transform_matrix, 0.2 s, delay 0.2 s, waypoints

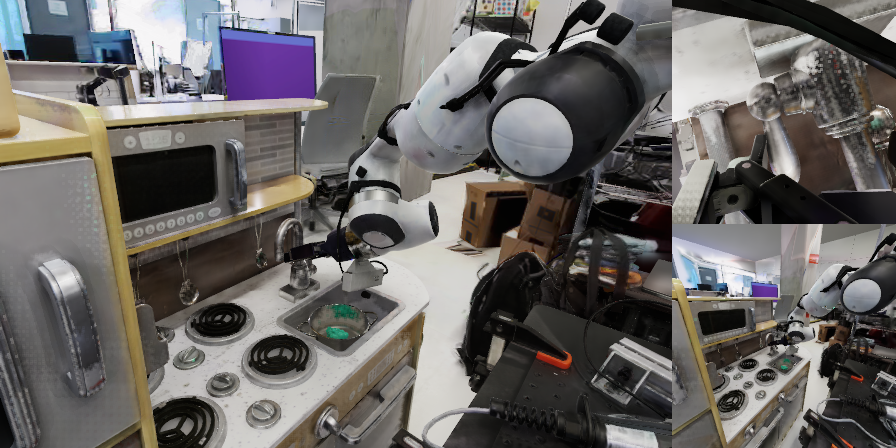R 841 -194 78, 86 19 -48, -6 96 27, 88. Camera 231 396 492, 60 -71 -36, -75 -66 4
matrix: -0.508 -0.060 0.859 0.841 0.205 0.961 0.188 -0.194 -0.837 0.271 -0.476 0.078; gripper: 0.088

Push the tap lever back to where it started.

matrix: -0.496 -0.086 0.864 0.834 0.214 0.952 0.217 -0.182 -0.841 0.293 -0.454 0.087
